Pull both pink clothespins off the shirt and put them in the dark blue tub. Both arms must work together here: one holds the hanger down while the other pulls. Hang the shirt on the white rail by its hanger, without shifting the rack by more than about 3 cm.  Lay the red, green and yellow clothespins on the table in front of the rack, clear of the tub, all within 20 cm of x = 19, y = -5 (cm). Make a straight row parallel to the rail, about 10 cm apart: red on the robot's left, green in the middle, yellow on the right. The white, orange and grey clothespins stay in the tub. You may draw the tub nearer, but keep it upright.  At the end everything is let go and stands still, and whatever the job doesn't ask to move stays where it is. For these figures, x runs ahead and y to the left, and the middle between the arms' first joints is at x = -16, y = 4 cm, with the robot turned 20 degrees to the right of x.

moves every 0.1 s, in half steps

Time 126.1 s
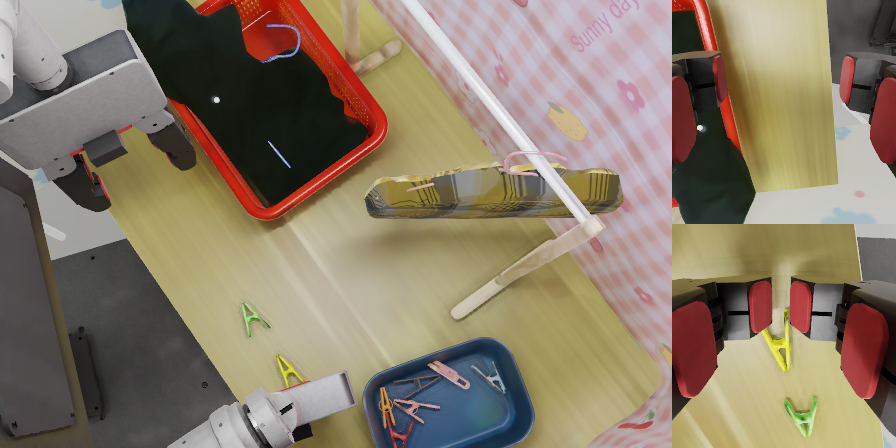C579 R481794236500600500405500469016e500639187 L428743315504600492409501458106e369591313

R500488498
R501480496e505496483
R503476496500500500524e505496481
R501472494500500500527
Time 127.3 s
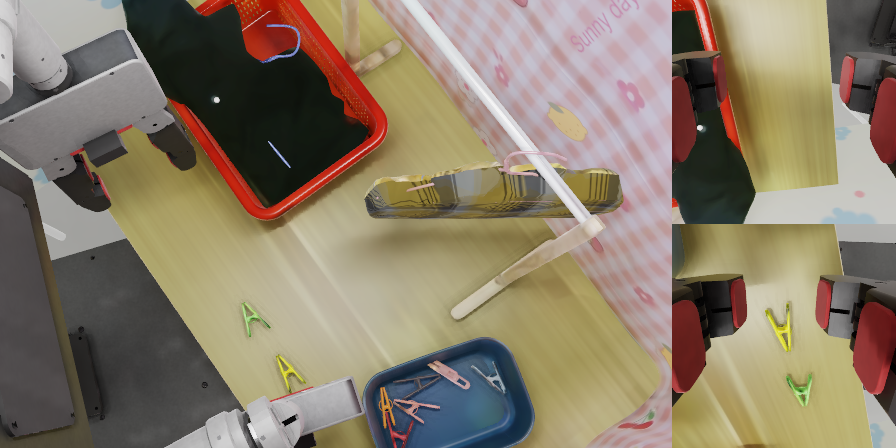C579 R482779235499600500405499469071e500631180 L428743315504600492409501458106e369591313

R506474499
R510474502500500500534
R512474502500500500540
R514474502500500500511
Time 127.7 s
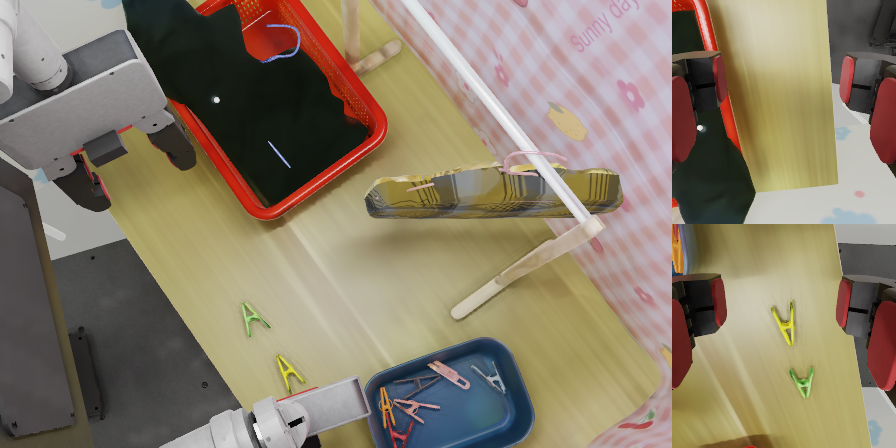C579 R484774235499600500405499469106e499628178 L428743315504600492409501458106e369591313

R514474502
R514474502
R512478502
R508490501
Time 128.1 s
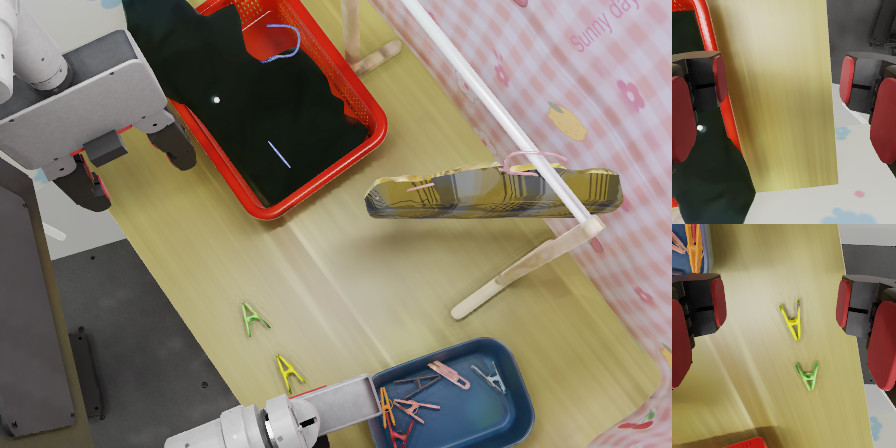C579 R487768235499600500405499469106e498626176 L428743315504600492409501458106e369591313

hold
hold
hold
R505502497e500500500
R519508493498500502500e500500500
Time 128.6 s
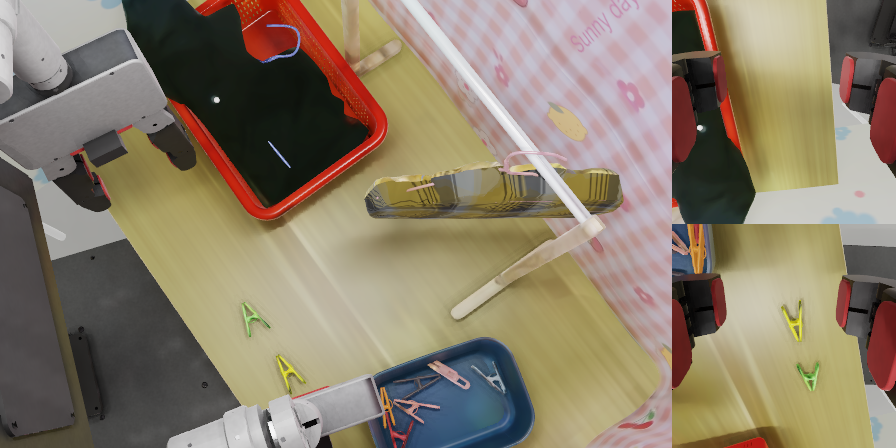C579 R487768235499600500405499469106e498626176 L428743315504600492409501458106e369591313

R538516488495500503500e501504504
R557522485495502505500e503506505
R574524481497502506500e503506505
R590522482e503506507
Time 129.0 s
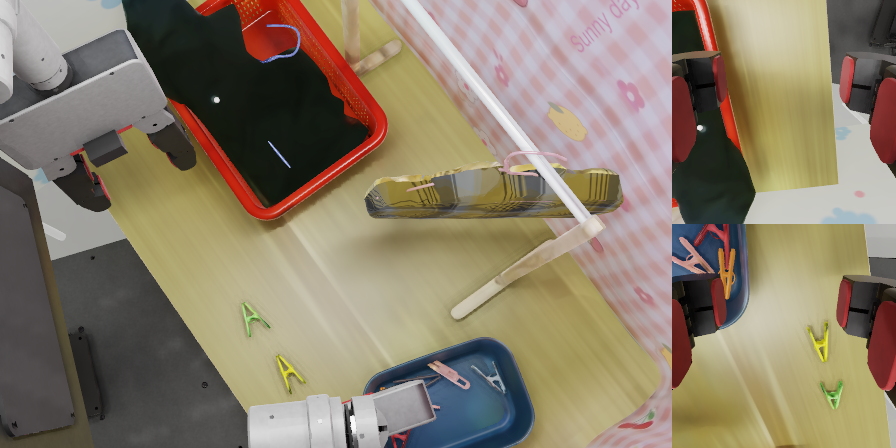C579 R502772231496600497405496469106e499627176 L428743315504600492409501458106e369591313

R602520484e503508509
R605514486e502508510
R608508485503498496500e503506509
R597502487505498495500e502502502
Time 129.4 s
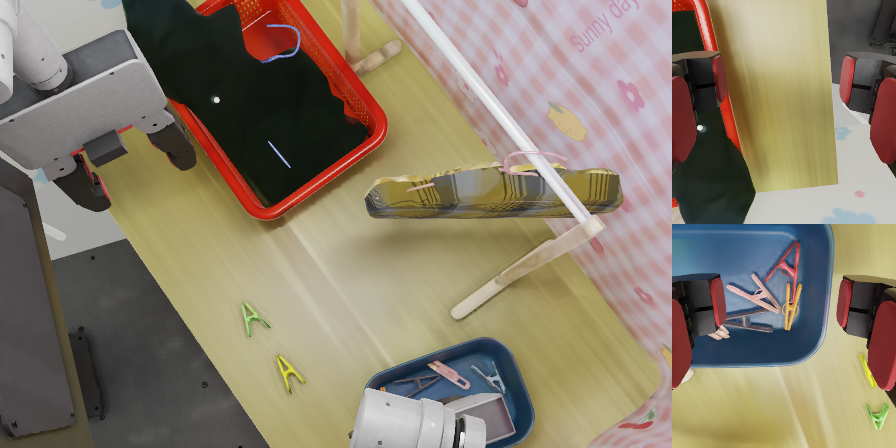C579 R524775228498600498405497469106e499628178 L428743315504600492409501458106e369591313

R578498490505498495500e502502502
R547496497e502502502
R516498499e500502502
hold
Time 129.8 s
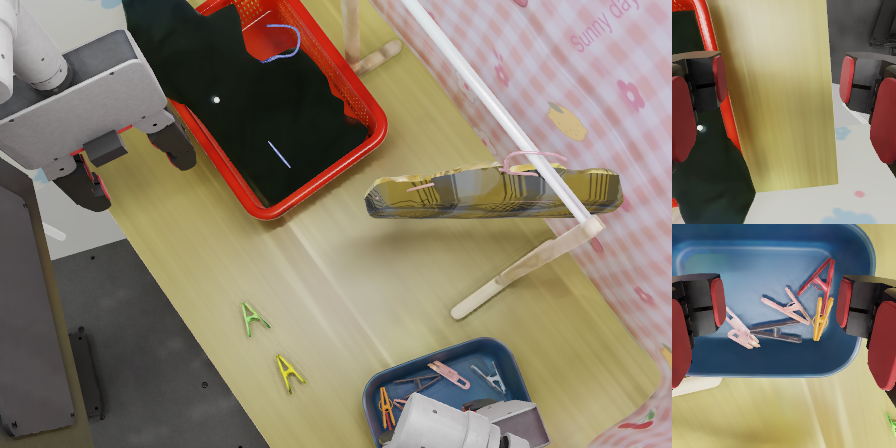C579 R533774228500600500405500468106e500628178 L428743315504600492409501458106e369591313

hold
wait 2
R506512503
R510522504501500496500
R508528503
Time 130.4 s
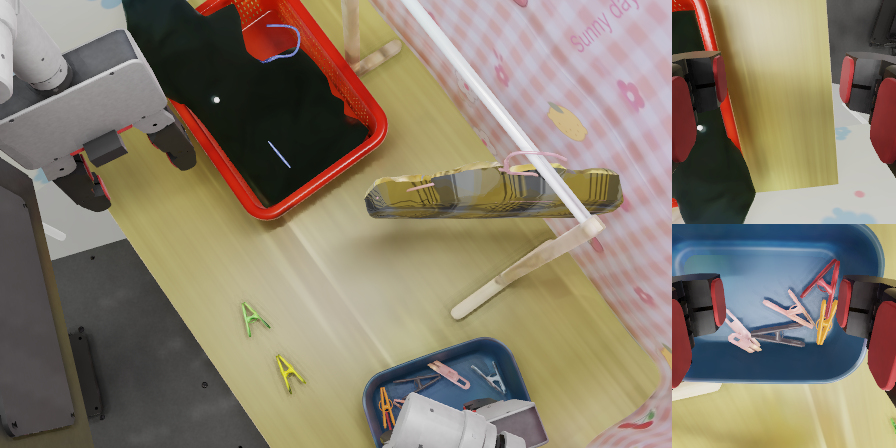C579 R534777228500600500405500468106e500629179 L428743315504600492409501458106e369591313

R510526504503500496500
R510528504
R510528504501498496500
R506520503
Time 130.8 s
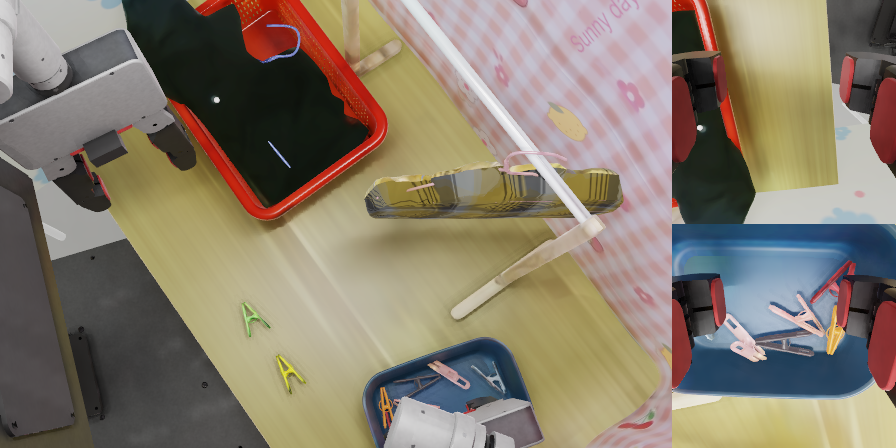C579 R536783228503600501406503467106e501632180 L428743315504600492409501458106e369591313

R508518503500500498500
R508524503501500496500
R508524503
R504520503
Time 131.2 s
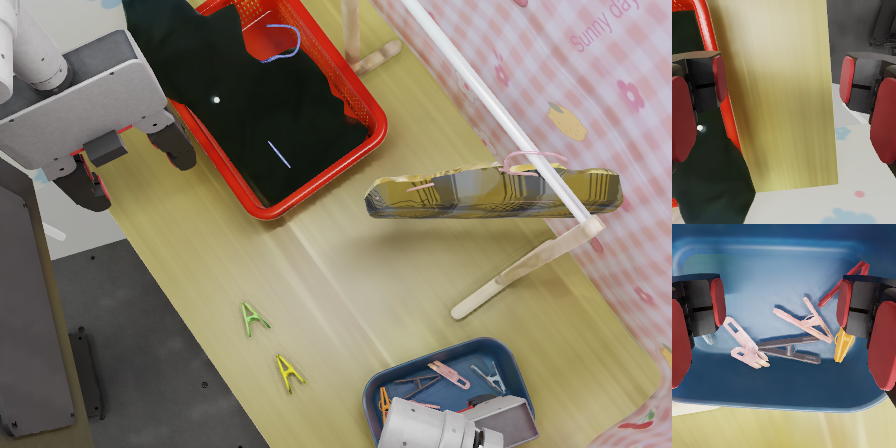C579 R537787229505600501406505467106e501634181 L428743315504600492409501458106e369591313

R500520500
R502516500
R500512500
R502506498e506508489
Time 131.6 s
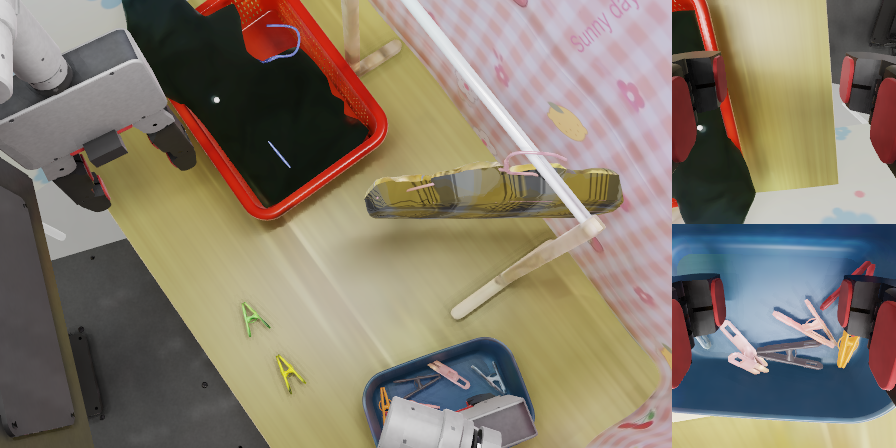C579 R537790229505600501406505467106e502637182 L428743315504600492409501458106e369591313

R506502499e506508487
R510502498
R515502494
R519502495
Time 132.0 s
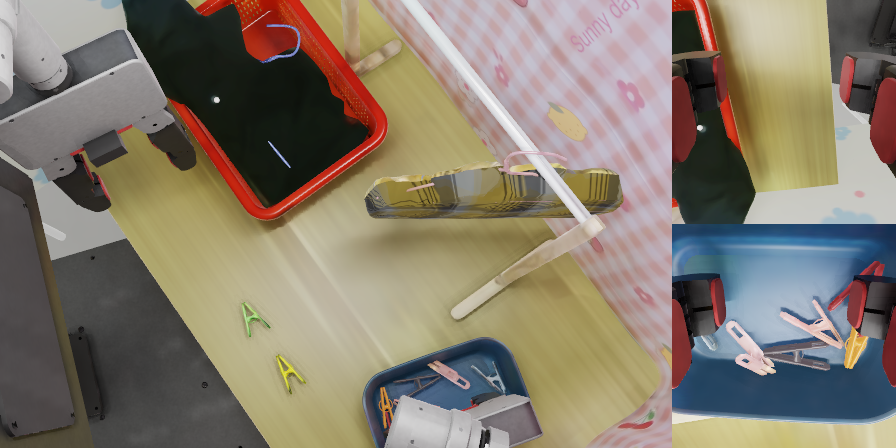C579 R539790229505600502406505468106e503639181 L428743315504600492409501458106e369591313

R523500494
R527500496
R526502500
R526502502
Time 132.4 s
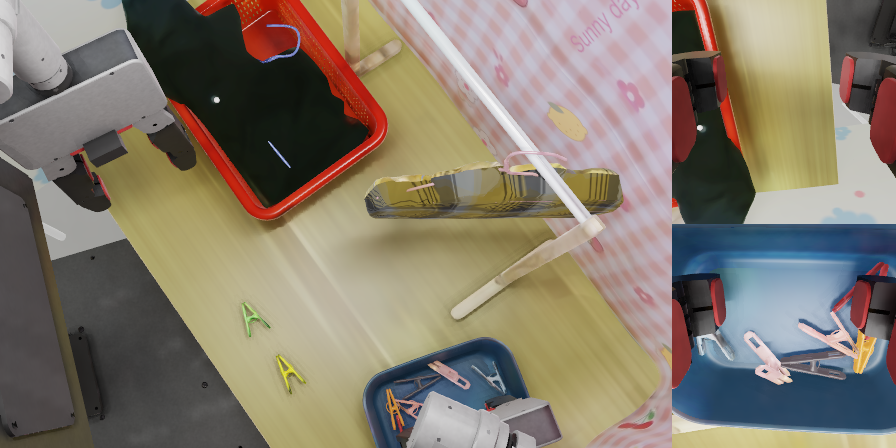C579 R545790228505600501406505468106e504642181 L428743315504600492409501458106e369591313

R526500502
R514498500
R502496500
R500486500
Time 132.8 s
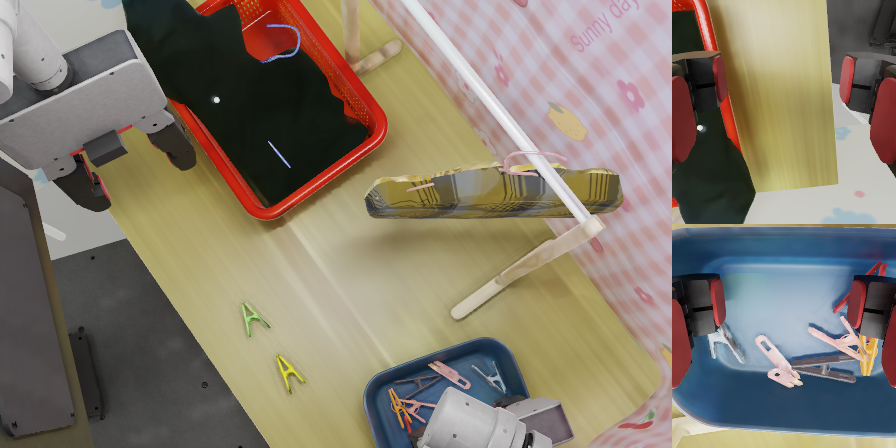C579 R548789228505600501406505467106e504643181 L428743315504600492409501458106e369591313

R500474500
R500480500
R488490498
R478494497500500502500
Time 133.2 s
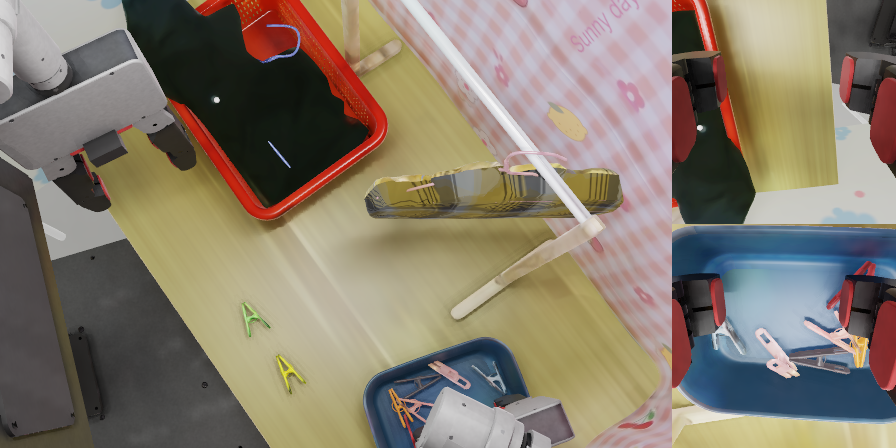C579 R547786229505600501406505467106e503641181 L428743315504600492409501458106e369591313

R476494496
R481496495500502502500
R480496497499502504500
R482496497
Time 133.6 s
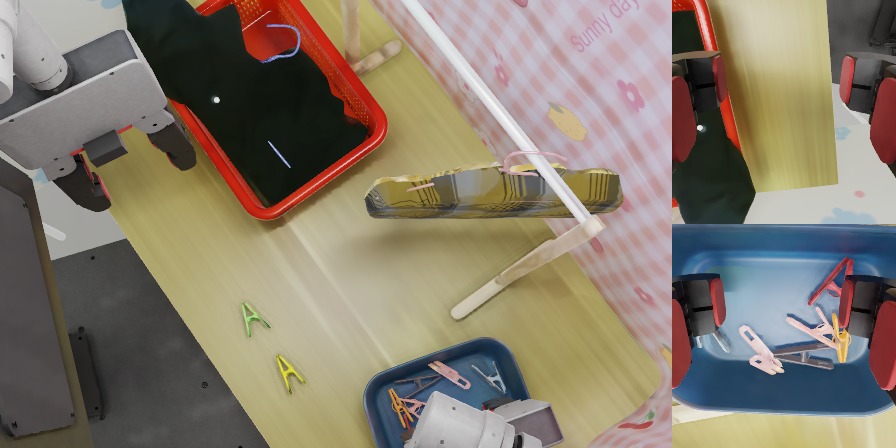C579 R542785228503600501406503467106e503638180 L428743315504600492409501458106e369591313

R485498496
R486498496
R488496498500500502500
R490496498
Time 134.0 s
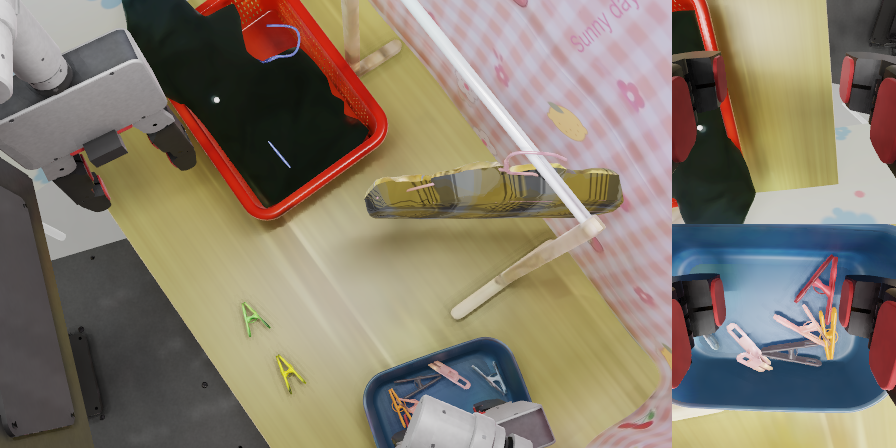C579 R539785227502600501405502467106e503637179 L428743315504600492409501458106e369591313

R488498498
R494500499
R494500499
R494498499500500502500
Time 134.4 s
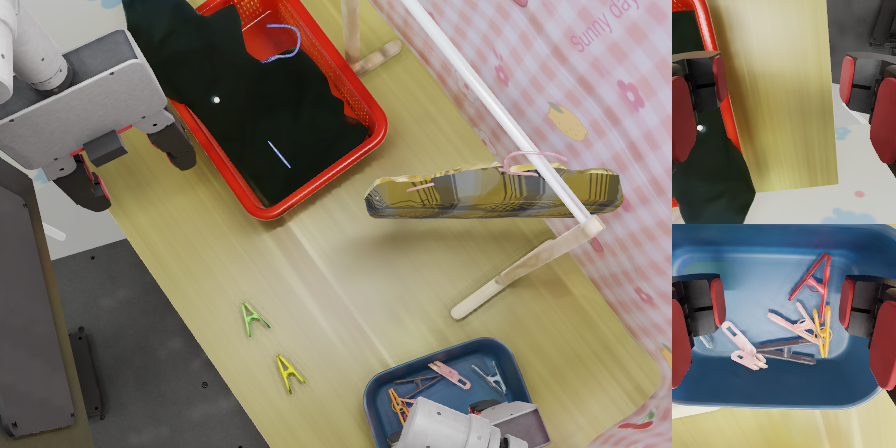C579 R537785227501600500406501467106e503636179 L428743315504600492409501458106e369591313

R494498499
R494498499
R492498499
R494498499
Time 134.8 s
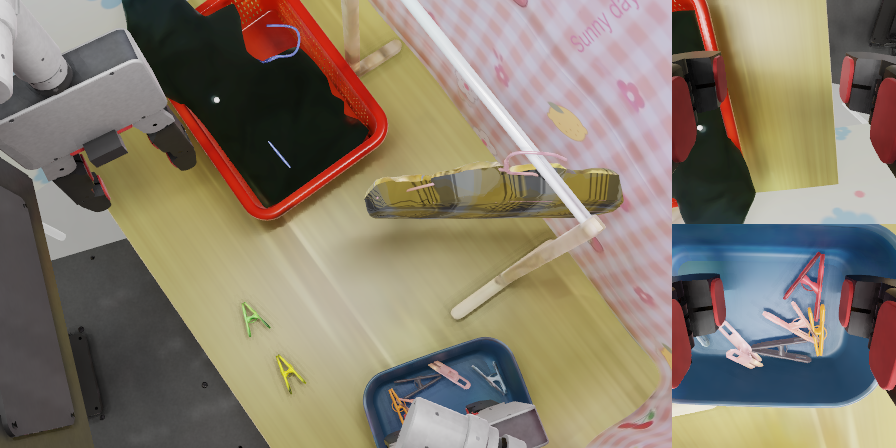C579 R536784227501600500406501467106e502635178 L428743315504600492409501458106e369591313

R494500499
R494500499
R494498499500500502500
R494498499
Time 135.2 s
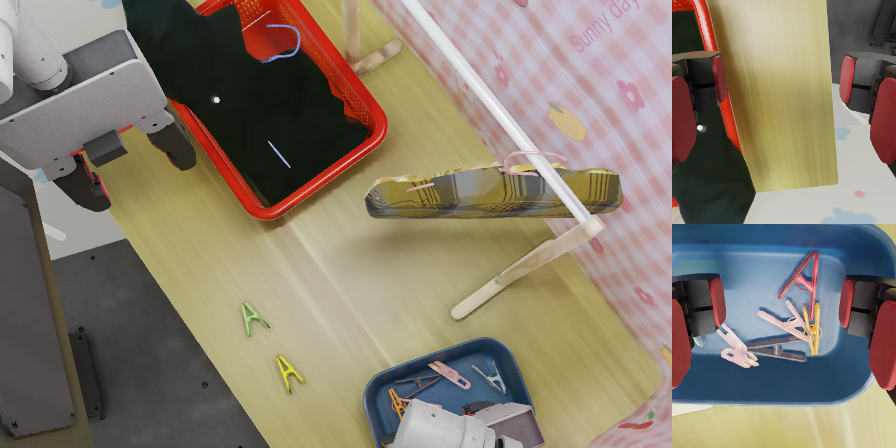C579 R535784226500600500406500467106e502635178 L428743315504600492409501458106e369591313

R492500499
R494498499
R494498499
hold
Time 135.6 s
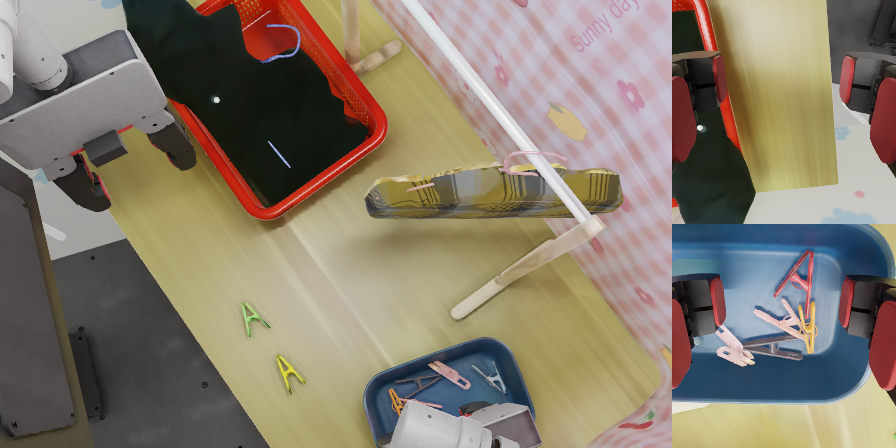C579 R533784226500600500406500467106e502634178 L428743315504600492409501458106e369591313

hold
hold
hold
R505510495498500502480
R507522491498500502480
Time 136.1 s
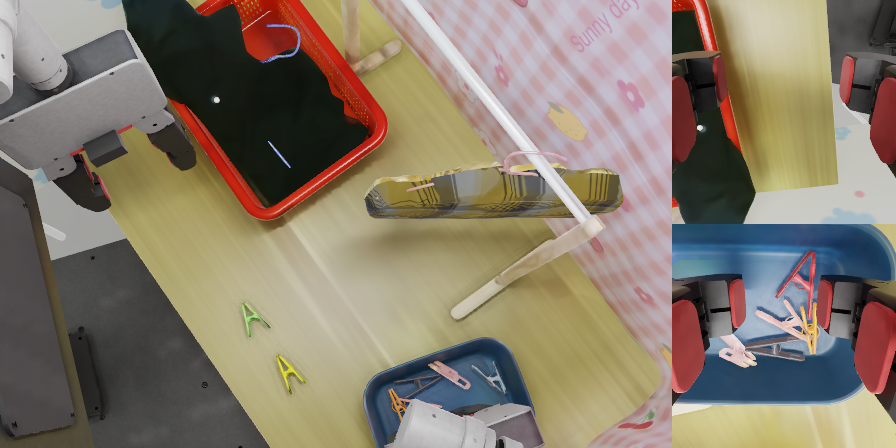C579 R534784226499600500405500468081e502635178 L428743315504600492409501458106e369591313

R508526489500500500512
R507524491
R505516495
R503518494
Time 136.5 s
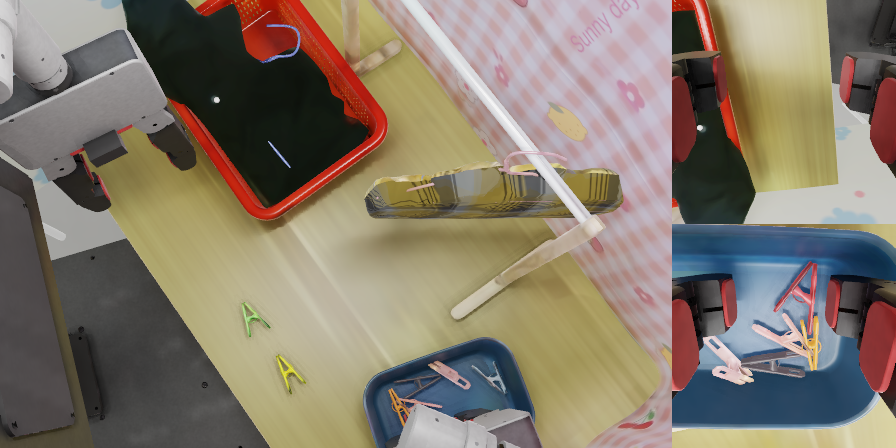C579 R535789224499600500405499467084e504639178 L428743315504600492409501458106e369591313

R503524496
R502522498
R500518498500500500493
R502512500500500500485
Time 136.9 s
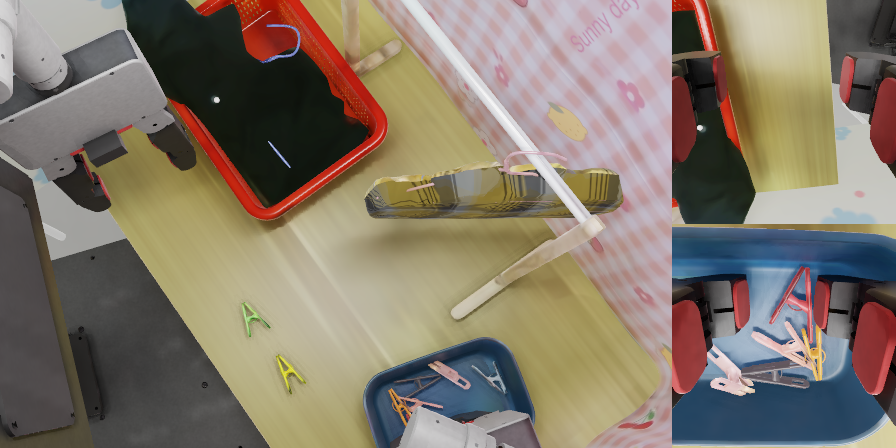C579 R536793223499600500405499468072e504641178 L428743315504600492409501458106e369591313

R500510500
R500508500500500500479
R500508500500500500483
R500508500
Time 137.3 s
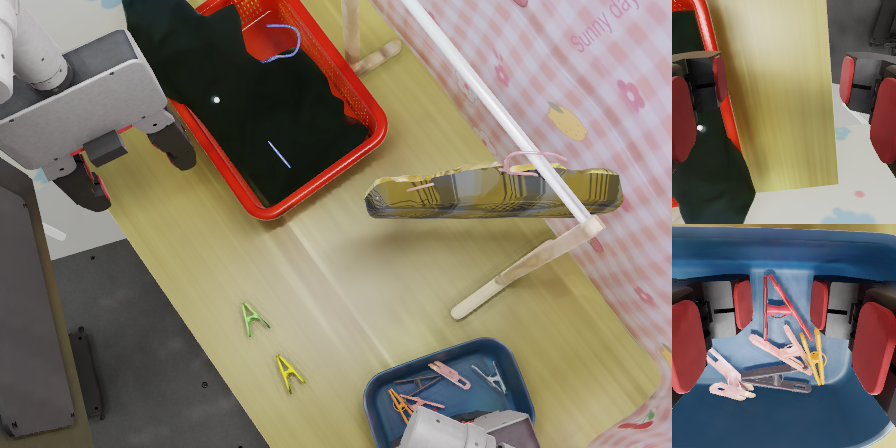C579 R536795223499600500405499468052e504642178 L428743315504600492409501458106e369591313

R500506500500500500479
R500504500500500500467
R498504500500500500483
R498502500500500500485
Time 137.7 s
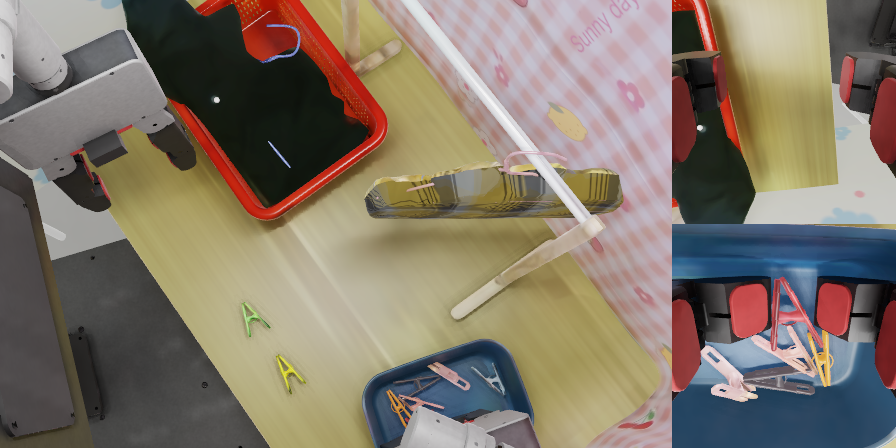C579 R536795224500600500405500468012e505643178 L428743315504600492409501458106e369591313

R500500500500500500493
R500500498500500500493
R500500498500500500494
R500496500500500500495
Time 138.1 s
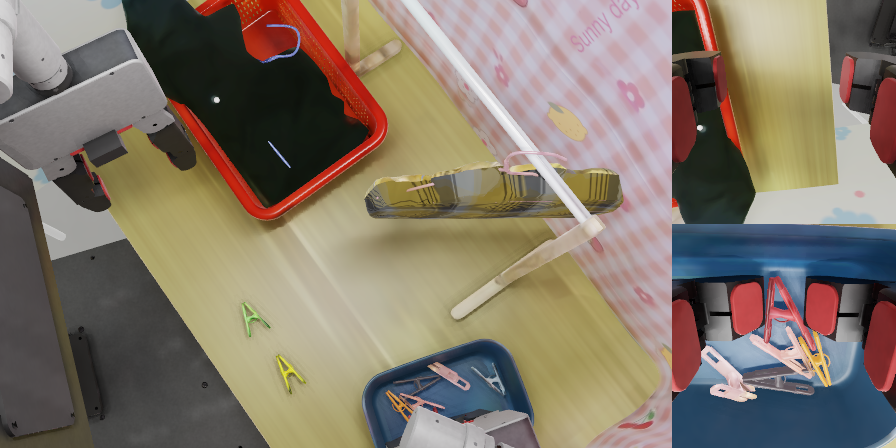C579 R536796223499600500405500468014e505643178 L428743315504600492409501458106e369591313

R500492500
R500482500
R500474500
R500470500
R500472498
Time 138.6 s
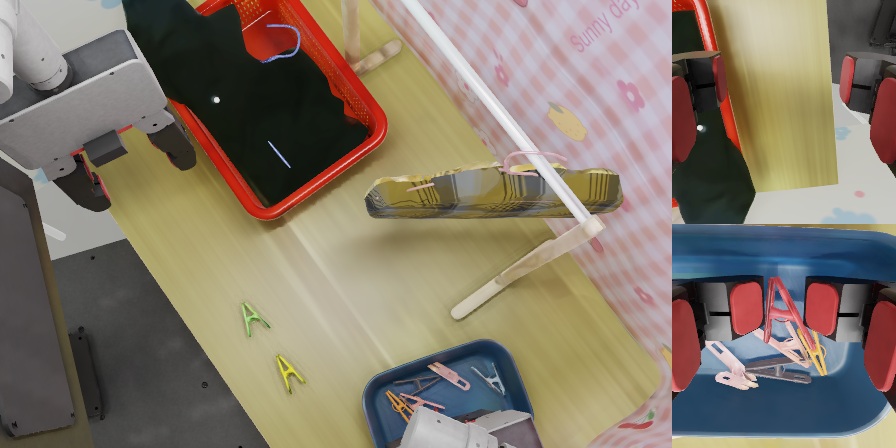C579 R536790224499600500405499468013e504639178 L428743315504600492409501458106e369591313

R500472500
R500474500
R502474498
R500474500
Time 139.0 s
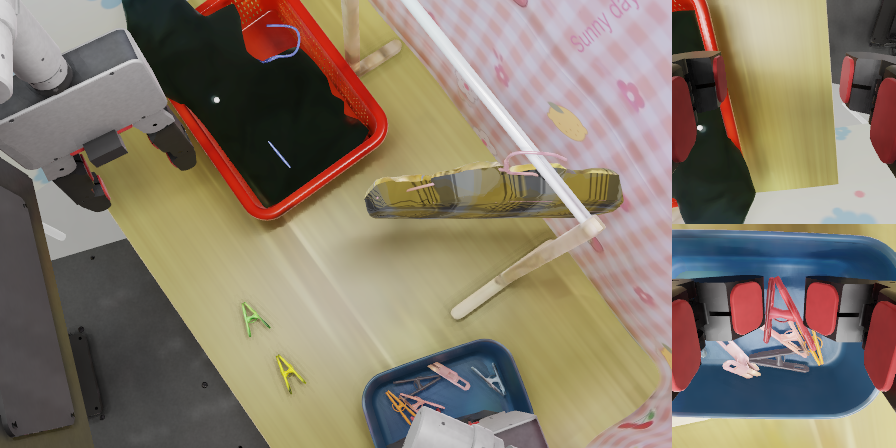C579 R536785224499600500405499468013e503636177 L428743315504600492409501458106e369591313

R500472500
R500472498
R500470498
R500470500
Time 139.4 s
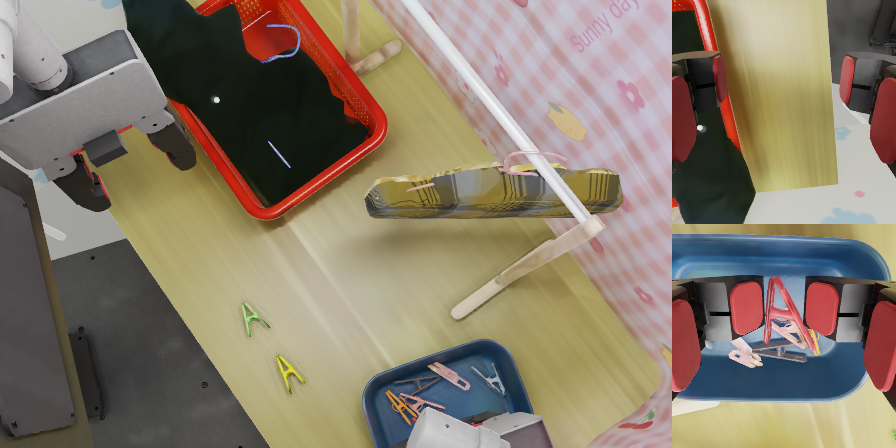C579 R536779224499600500405499468013e502632176 L428743315504600492409501458106e369591313

R500470500
R500480500
R500480500
R500474500
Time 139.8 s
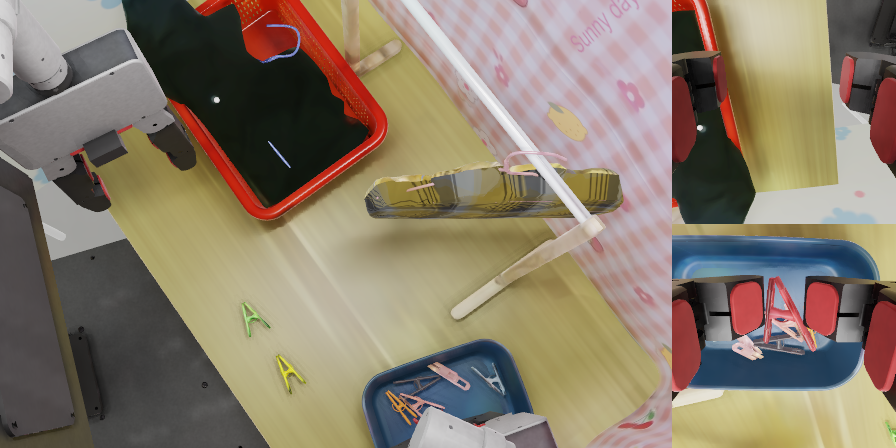C579 R536774224499600500405499468013e501630175 L428743315504600492409501458106e369591313

R500470500
R500478498
R500490498
hold
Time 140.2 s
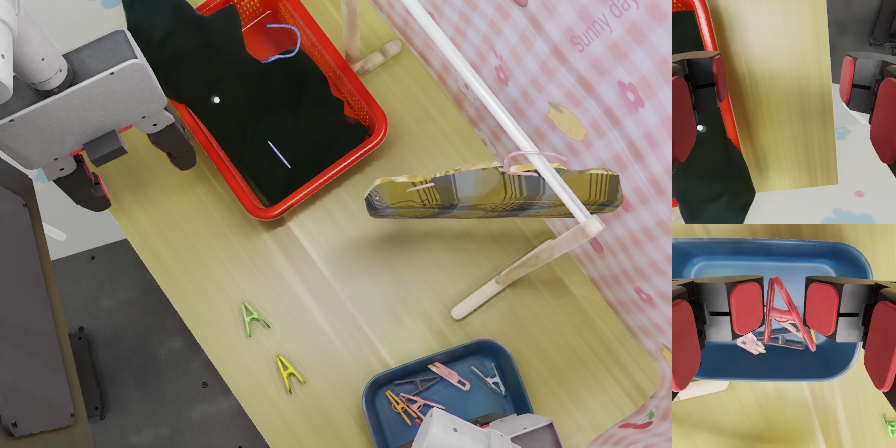C579 R536771224499600500405499468013e500628175 L428743315504600492409501458106e369591313

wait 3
R489504517e499502508
R454516560504494501496e499508522
R405526617510486502496e496516540
R351530663516482502497e493522556
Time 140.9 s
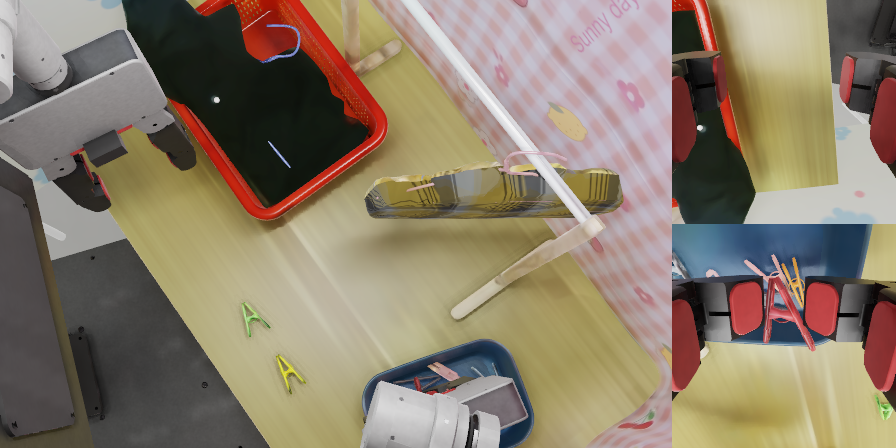C579 R522774240499600505407501462013e499630180 L428743315504600492409501458106e369591313

R304524688519478505497e490528565
R273508685525476510497e485530569
R244490674528476517497e482528566
R249474641525478518497e481526560
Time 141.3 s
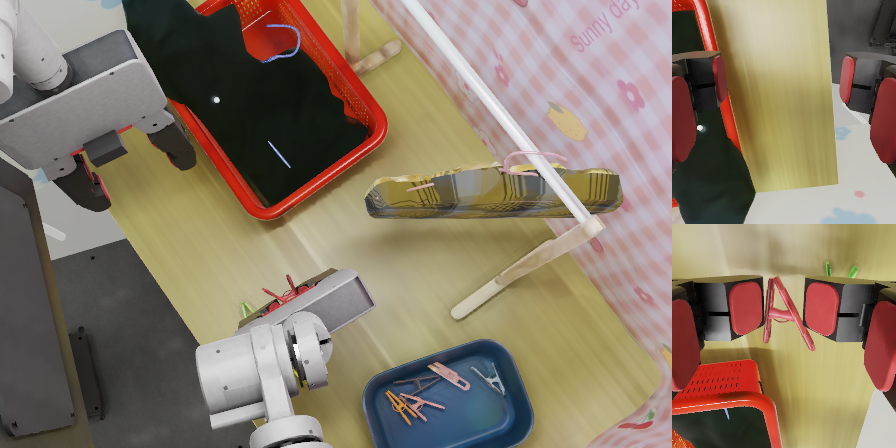C579 R473774278488597522415501448012e497635193 L428743315504600492409501458106e369591313

R290468601520482515497e483522546
R366476554513490510497e489514529
R446488520505496505497e496504510
R491498503
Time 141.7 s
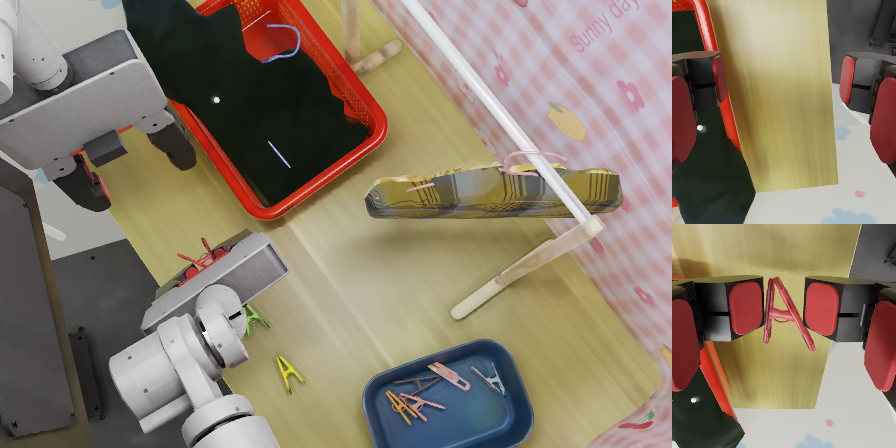C579 R449770288480594528418499442012e494638199 L428743315504600492409501458106e369591313

hold
hold
hold
R500512500
R500524500
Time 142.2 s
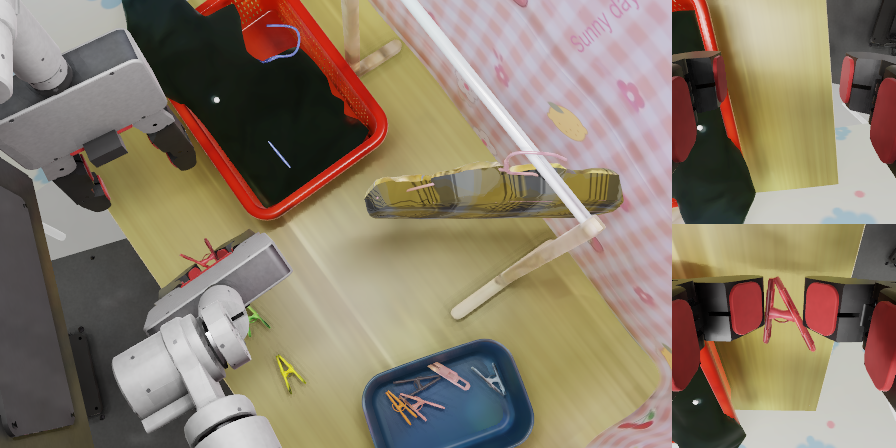C579 R450772287480594528418500442012e495639199 L428743315504600492409501458106e369591313

R500530500
R498528500e512540500
R500528500e514546498
R502530500
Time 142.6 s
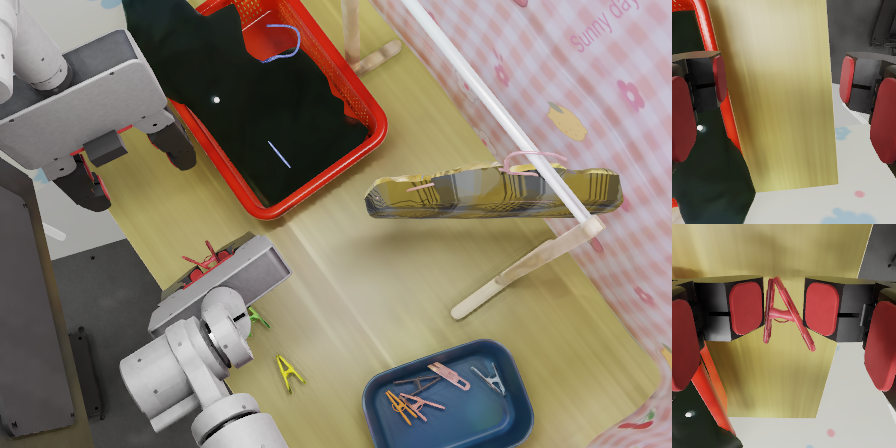C579 R450778288480594528419500442012e496645199 L428743315504600492409501458106e369591313

R498522500
R500520500
R500524502e509538497
R500528500e509546495
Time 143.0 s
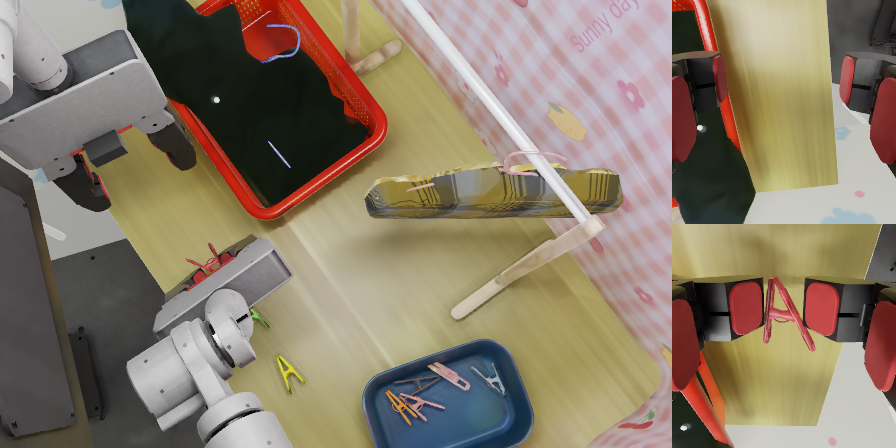C579 R450782288480594528419500442012e497650200 L428743315504600492409501458106e369591313

R498528500
R500530500
R500526500
R498526500e505542495
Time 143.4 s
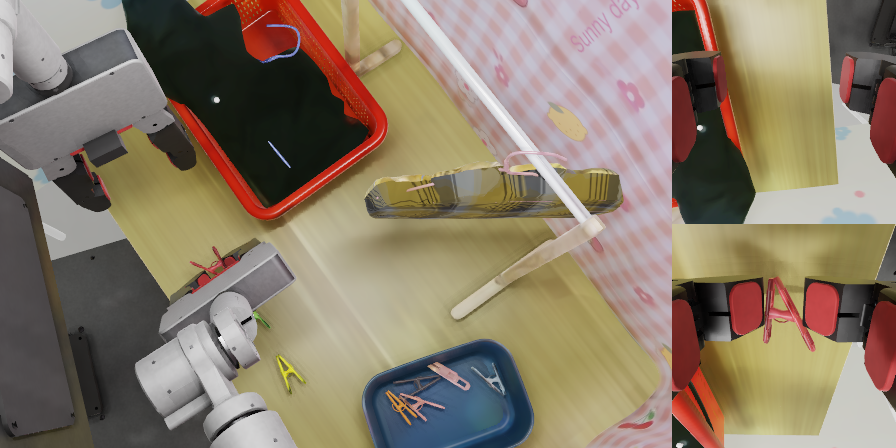C579 R450788287480594527418500442011e497656200 L428743315504600492409501458106e369591313

R500528500e505548493
R500522498
R500514500
R500510500
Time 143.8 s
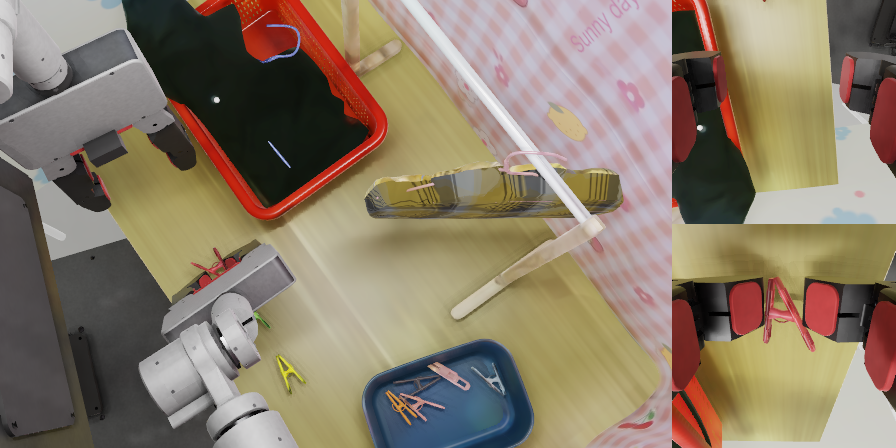C579 R450792288480594528418500442011e498663199 L428743315504600492409501458106e369591313

R500504500500500500540e503526492
R500498500500500500540e504528490
R502496500500500500540
R498496500500500500540
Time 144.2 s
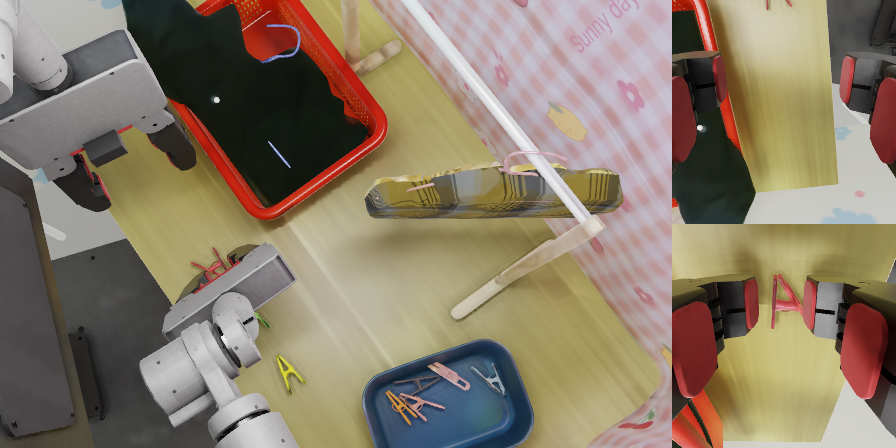C579 R450792288480594528418500442069e498666198 L428743315504600492409501458106e369591313

R500494500500500500540
R500490500500500500526
R500480500500500500511e503510492
R500474500e504508490
